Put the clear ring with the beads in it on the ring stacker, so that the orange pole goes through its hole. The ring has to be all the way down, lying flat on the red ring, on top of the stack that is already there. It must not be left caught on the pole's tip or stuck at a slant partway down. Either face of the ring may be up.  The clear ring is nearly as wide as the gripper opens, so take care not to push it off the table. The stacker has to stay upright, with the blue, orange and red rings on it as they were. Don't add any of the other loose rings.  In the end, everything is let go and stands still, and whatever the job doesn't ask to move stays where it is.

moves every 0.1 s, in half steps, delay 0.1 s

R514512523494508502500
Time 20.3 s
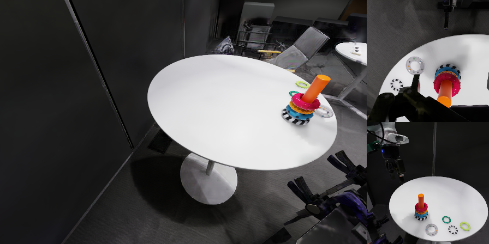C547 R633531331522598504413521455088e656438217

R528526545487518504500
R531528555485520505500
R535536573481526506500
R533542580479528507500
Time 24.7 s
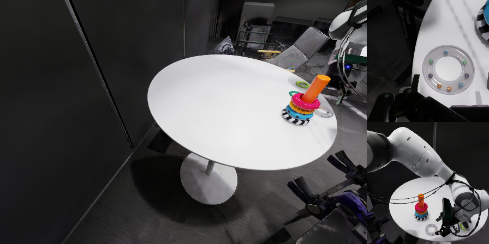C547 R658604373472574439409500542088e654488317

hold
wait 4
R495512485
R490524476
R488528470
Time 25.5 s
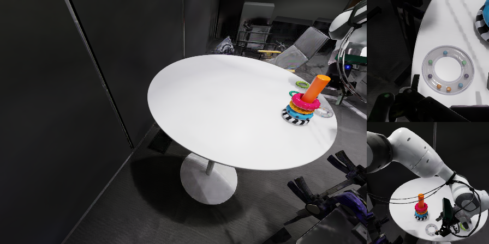C547 R658606372471573438409500542088e654489317

R488532470
R489530472
R489526474
R490522478
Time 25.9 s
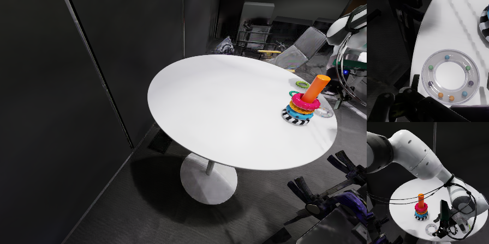C547 R656609369471573438410500543088e654489318

R493518479
R494516481
R494514481
R494510483
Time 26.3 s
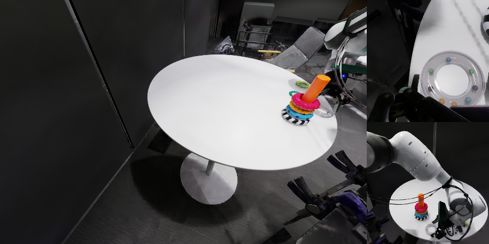C547 R655612367471573438410501543088e653489318

R495506485
R496504487
R496502489
R497500491
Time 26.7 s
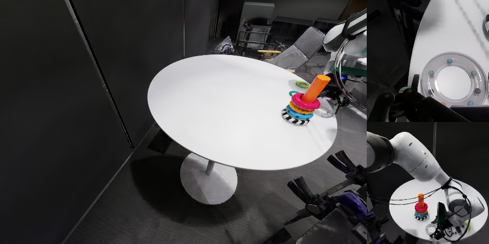C547 R655613366471573438410501543088e653489318

R497498492
R497498492
R499496490
R500494487
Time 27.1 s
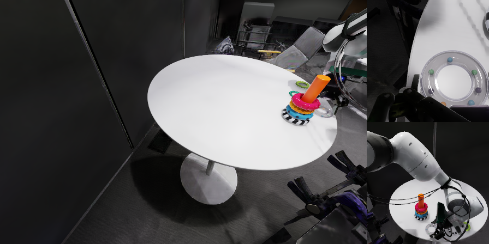C547 R654614367472574439410501543088e653488317

R501496489
R504498492
R505500496
hold
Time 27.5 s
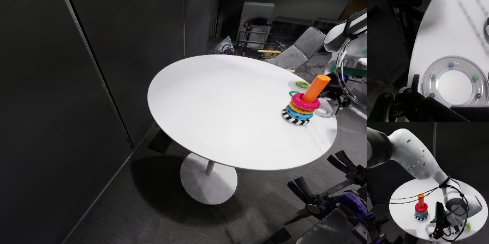C547 R654613365472574439409500542088e652486316

hold
R499502504
R499502504
R499502504
R499502504
R501502504
R501502504
R501502504
R501502504500500500460
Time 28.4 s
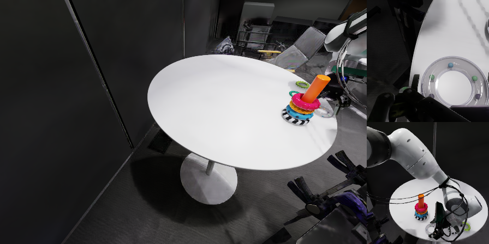C547 R655613365472574439409500542088e652485316

R501502504500500500460
R501502502500500500460
R500504500498500501460
R500504500498500501460
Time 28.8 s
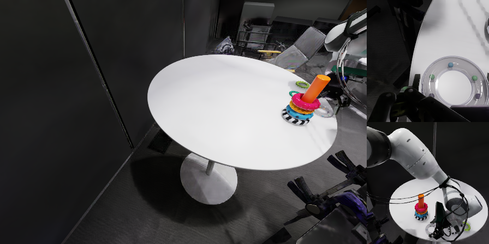C547 R655613365472574439409500542086e652485316

hold
hold
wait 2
R500472500
R500442500
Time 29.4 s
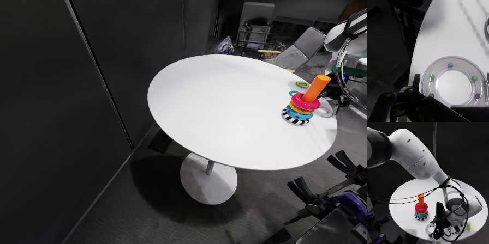C547 R655613365472574439409500542086e652485316

R496396499
R494356496
R487326492
R489360487
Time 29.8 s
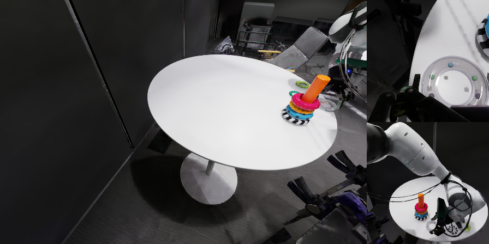C547 R654599368470573439409498542086e652480314

R486360477
R476362466
R468352460498500494490
R446348457497498492490
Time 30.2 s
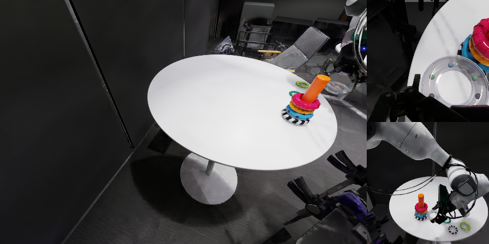C547 R650580369469573439410497542086e651470308

R430350454499498492490
R416384450499498492490
R411420448500500494490
R417450448
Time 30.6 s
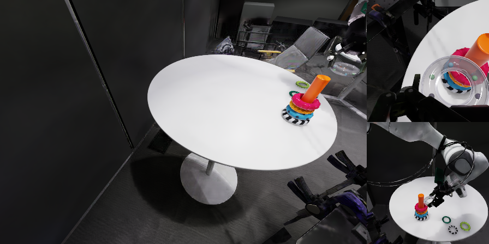C547 R638562367471574439409498541086e647462302

R435470452
R446484459
R455492467
R461496471
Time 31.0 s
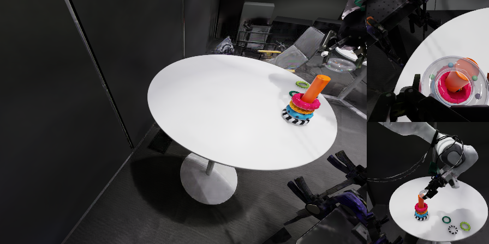C547 R629559363472573438408499540086e644458298

R464496474501504497490
R468494475503504497490
R471494478503504497490
R478492480503506497490
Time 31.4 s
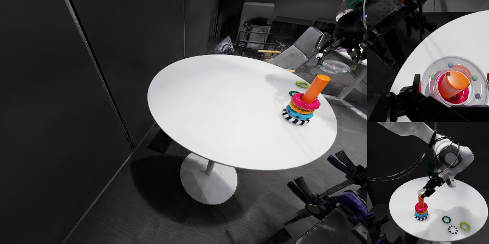C547 R625560362472573437408499540086e643458298

R478492480503506497490
R480494479503506497490
R478494478503504497490
R480494479503504497490
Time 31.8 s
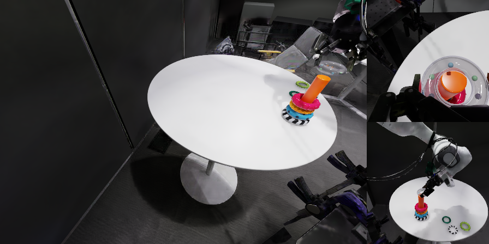C547 R622561361472572437409500540086e642458298

R485492480503504497490
R490490482505504496490
R494488483505504496490
R496488482503504497490
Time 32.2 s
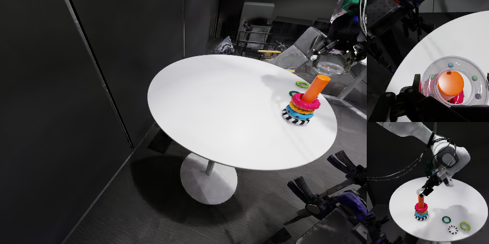C547 R621561361472573438409500541086e642457297

R496488482
R499492484
R500500487
R502504493
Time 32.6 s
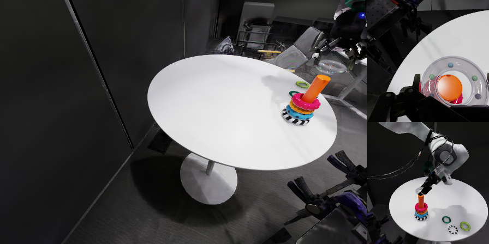C547 R620559359472574439409500542086e642455295

R503506497
R503506501
R503504503
R502502506
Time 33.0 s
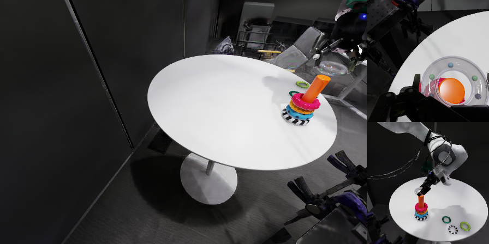C547 R620559358472574439409500542086e642455294

R502502506
R502502506
R502502506
R502502506
R502502506
R502502506
R499510503
R497520499
R497528499
R499534498
R499536498
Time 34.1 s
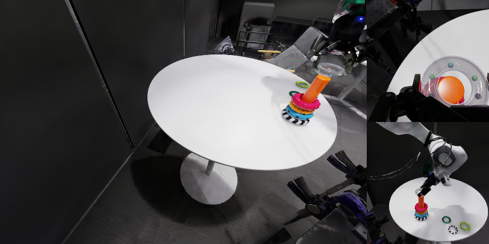C547 R620562359472574439409501542086e642456295

R501536496
R501536496
R501536496
R502546493
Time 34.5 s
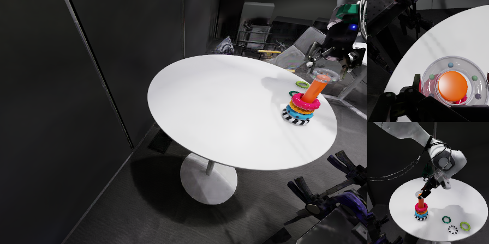C547 R620568359472574439410501543086e641458298

R502556493
R501566491
R501566491
R499560492
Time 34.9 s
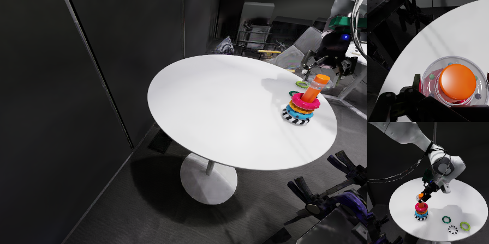C547 R620576359473574438409502542086e641460300

R499542492
R497532492
R498524494
R498522494
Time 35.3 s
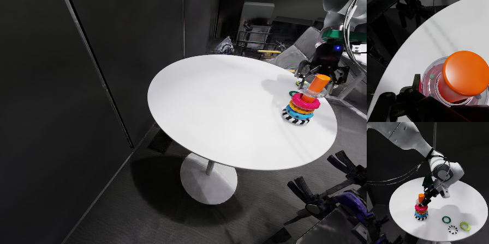C547 R620582359473574438409503542086e641463303

R498522494
R498522494
R498516494
R496516495
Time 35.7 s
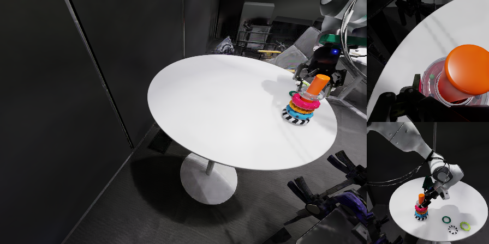C547 R620585359474574438409503542086e640464304

R496516495
R496514495
R496510495
R496506495
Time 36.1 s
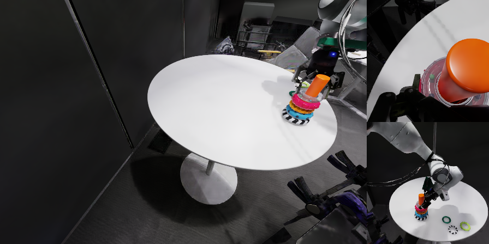C547 R620587359474574438409503542086e640465304

R497502497502502506490
R497500497502502506490
R496500495
R498500494
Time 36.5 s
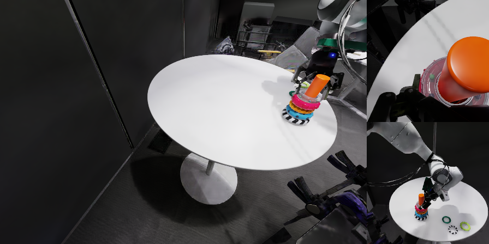C547 R620588359473574438409501541086e640465304

R501498496
R501496497
R501494497
R499494498
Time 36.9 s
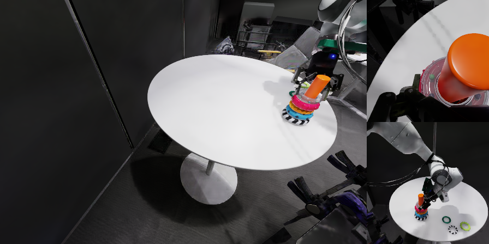C547 R620588358471574439409500542086e640465304

R499494498
R499494498
R499496498
hold
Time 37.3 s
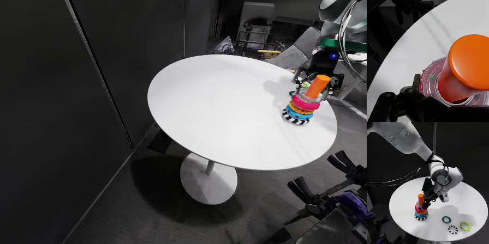C547 R620588358471574439409500542086e641465304

hold
hold
hold
hold
R500500500500498500514
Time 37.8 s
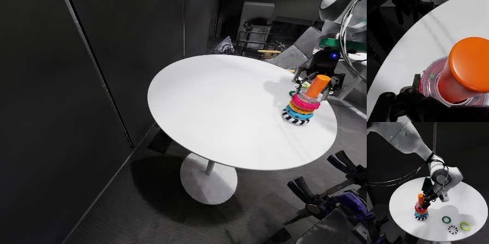C547 R620587358471574439409500542086e641465304

hold
hold
hold
hold
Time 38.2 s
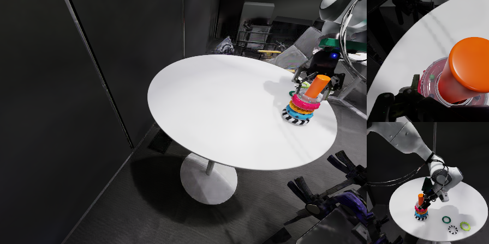C547 R620587358471574439409500542088e641465304

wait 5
R506484513
R513468525
R520434542
R530404551
R532390551
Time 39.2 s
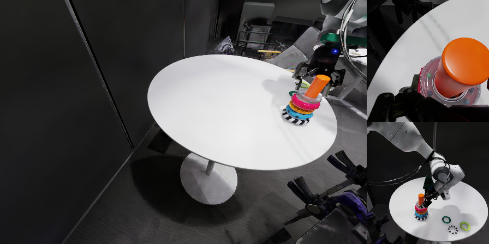C547 R620581362471574440409498541088e641464303

R532388546
R527412531496502495500
R522438520496502493500
R518468509496502493500
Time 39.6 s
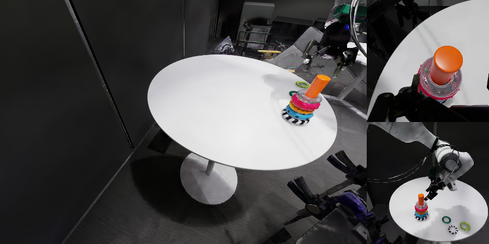C547 R623566368470575441409497541088e643462302

R516488503494502494500
R515498499494502494500
R515502499494502494500
R515502499494502496500
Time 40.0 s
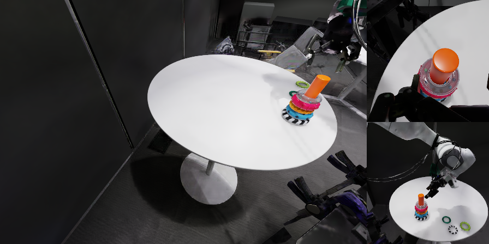C547 R623564369470575440409497542088e643462302

R515502499494500496500
R511502503496500495500
R506504504
R502504506
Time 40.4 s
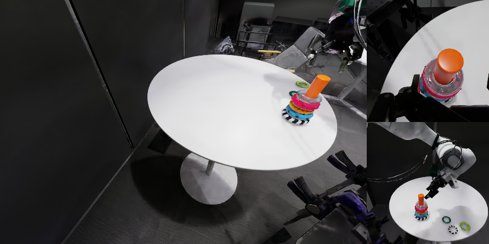C547 R625564368472574439409500542088e643462302

R497504503
R497502503
hold
hold
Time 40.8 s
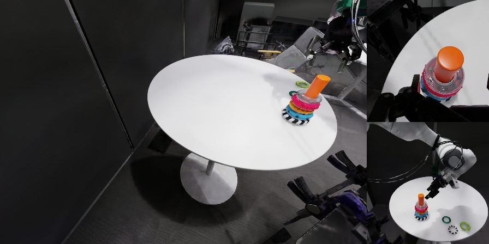C547 R625565369472574439409501542088e643463303

hold
hold
hold
hold
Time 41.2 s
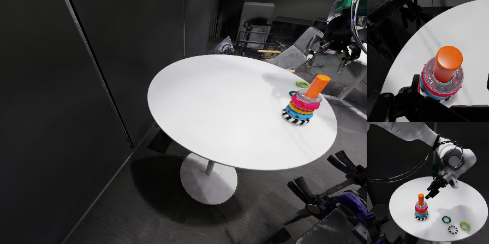C547 R624564369472574439409500542088e643463303

hold
hold
hold
hold
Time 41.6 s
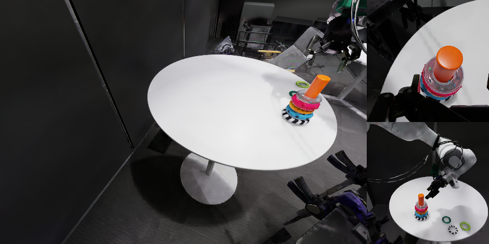C547 R625564369472574439409500542088e643463303

hold
hold
hold
hold
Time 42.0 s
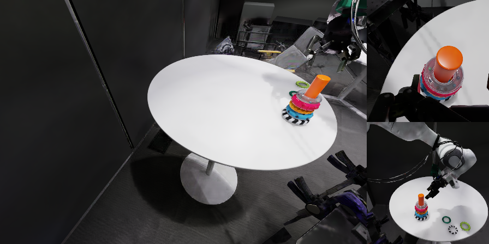C547 R625564369472574439409500542088e643463303

done
